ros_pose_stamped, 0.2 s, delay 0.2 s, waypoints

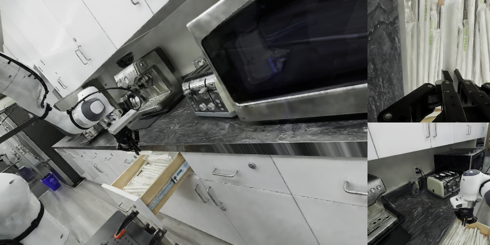R 423 255 18, 3 -1 -100, -100 -4 -3, 9. Camera 138 -698 333, 49 81 -32, 62 -58 -53
pose: {position: {x: 0.4228, y: 0.2546, z: 0.0184}, orientation: {x: -0.720, y: 0.694, z: -0.014, w: 0.005}}
gripper: {position: 0.0095}

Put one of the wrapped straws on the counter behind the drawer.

pose: {position: {x: 0.4303, y: 0.2605, z: 0.0418}, orientation: {x: -0.724, y: 0.690, z: 0.000, w: -0.002}}
gripper: {position: 0.0093}
